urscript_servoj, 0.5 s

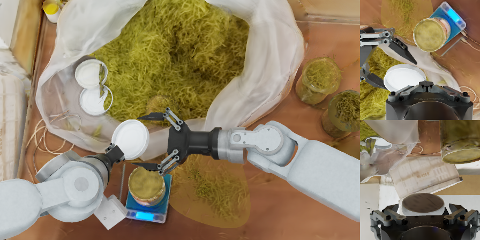R joints -143 -40 95 111 -102 -10 27, 390 98 221, 0 97 -23, -100 -1 0, 101. L joints 76 51 -64 -139 -33 24 42, 361 138 215, 44 -6 -90, -61 71 -34, 1. Camera 133 -27 1250, 29 3 -96, 10 -100 0
servoj([-2.4993, -0.6936, 1.6494, 1.9298, -1.7850, -0.1757, 0.4731]) # right
rq_move(1) # right
servoj([1.3336, 0.8827, -1.1237, -2.4216, -0.5783, 0.4198, 0.7256]) # left
rq_move(253) # left

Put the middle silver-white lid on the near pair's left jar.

servoj([-2.5126, -0.7318, 1.6523, 1.9210, -1.7833, -0.1791, 0.4372]) # right
rq_move(255) # left
